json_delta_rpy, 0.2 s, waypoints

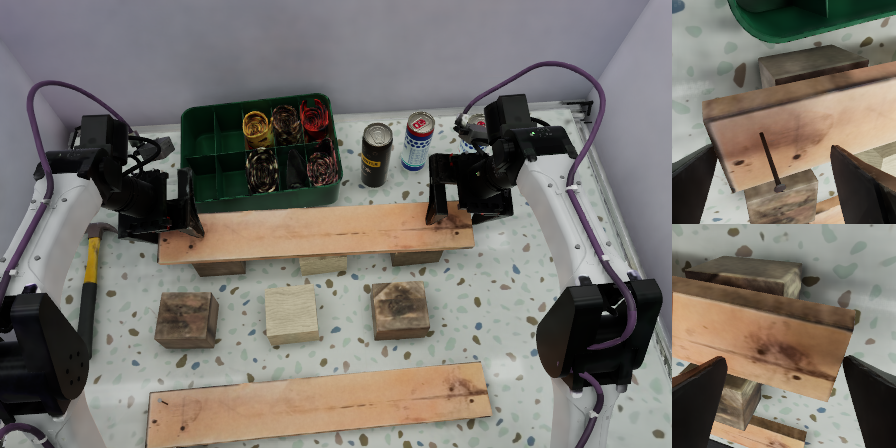R 478 -194 103, 24 33 -91, 16 -94 -30, 85. L 437 286 104, 29 -29 -91, 0 -95 30, 83. Camera 49 -7 872, 47 2 -88, 2 -100 -1

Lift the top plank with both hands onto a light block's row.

{"right": {"position": {"x": -2.4, "y": 1.6, "z": 1.3}, "rotation": {"roll": 0.6, "pitch": 0.5, "yaw": 0.1}, "grip": 0.99}, "left": {"position": {"x": -0.4, "y": -3.5, "z": -2.6}, "rotation": {"roll": -0.1, "pitch": 0.4, "yaw": 0.0}, "grip": 0.95}}
